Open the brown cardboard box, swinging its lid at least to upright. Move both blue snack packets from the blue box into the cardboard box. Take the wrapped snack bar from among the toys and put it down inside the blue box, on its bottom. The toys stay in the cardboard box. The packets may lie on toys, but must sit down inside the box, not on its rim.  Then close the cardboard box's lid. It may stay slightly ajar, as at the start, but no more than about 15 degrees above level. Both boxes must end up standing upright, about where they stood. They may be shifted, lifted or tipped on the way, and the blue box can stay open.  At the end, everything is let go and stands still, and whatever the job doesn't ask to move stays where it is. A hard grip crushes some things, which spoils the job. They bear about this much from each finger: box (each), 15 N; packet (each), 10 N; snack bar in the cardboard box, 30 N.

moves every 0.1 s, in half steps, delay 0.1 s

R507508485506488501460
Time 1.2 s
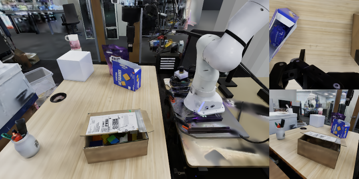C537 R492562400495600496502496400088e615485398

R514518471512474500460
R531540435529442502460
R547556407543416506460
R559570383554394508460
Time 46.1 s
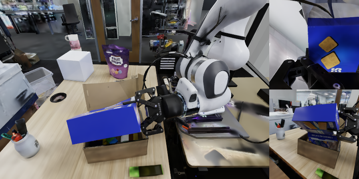C537 R488579316404501472518577439071e593481388

R502492489507498497500
R502496489507498497500
R500496488505498496500
R500496488505498496500
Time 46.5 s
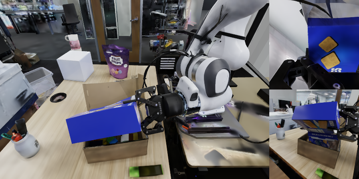C537 R488579315404502472519578440071e594481389

R499494490
R499494494
R498496499
hold
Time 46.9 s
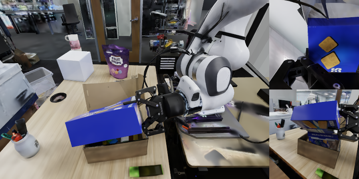C537 R488578314404503471520578441071e595481390

R498502503
R496502502
R496502502
R496502502
R496502502
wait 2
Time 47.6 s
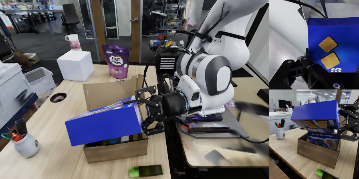C537 R488577314404503472520578441071e596481390

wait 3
R511500497508504498500
R524496496514508497500
R557486491532520490500
R592472482549530486500
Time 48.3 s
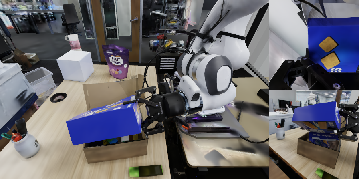C537 R489579315403507476520581444071e597481390

R627462482568538479500
R647456488579540472500
R643470509583540465500
R635482530585540459500
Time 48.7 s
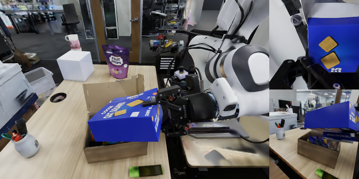C537 R505576313403523499522592466071e605482395

R617496547581538457500
R602508556575534455500
R588516560571532455500
R584522562568532455500
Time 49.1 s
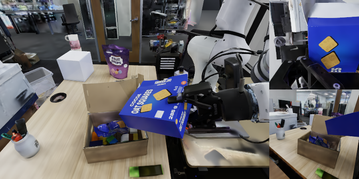C537 R524574319414541531542591499071e607482396

R582524561568532455500
R585524560567532457500
R578526563564530458500
R573526564563528459500
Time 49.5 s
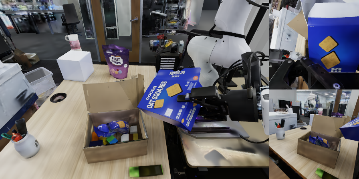C537 R535578328430545555562576517071e600482389

R560528570558524463500
R549528576556520467500
R530530585550514472500
R514532594547508478500
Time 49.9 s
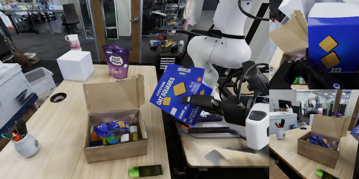C537 R541583336442543570576560526071e593482382

R487544619545502481500
R467554644544496483500
R451564661543492484500
R439570665540486485500
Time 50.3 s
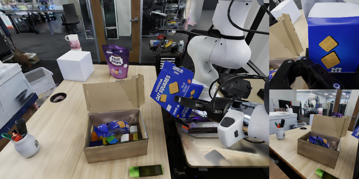C537 R540591350448535578583543535071e589482379

R432570665539484487500
R430568664536482487500
R422564659533482488500
R415562655532482487500
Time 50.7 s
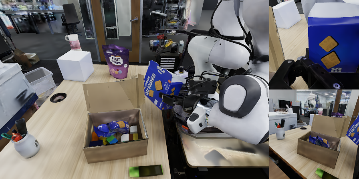C537 R530602373446526580583530547071e585483379

R405556648529484487500
R400554645526484488500
R398554641522486490500
R399554639520486491500
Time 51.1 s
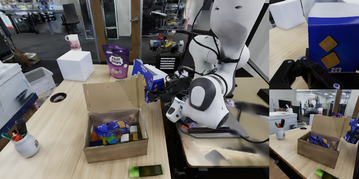C537 R515610394441519578580516557071e574484377

R408554629515484491500
R414552619512482489500
R429544599507480488500
R438536584503478488500
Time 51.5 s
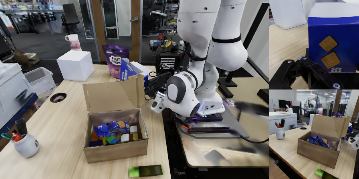C537 R498618415436517575576505565071e559488381

R454526566499480490500
R466518554499482490500
R482510540501486494500
R491506530500488496500
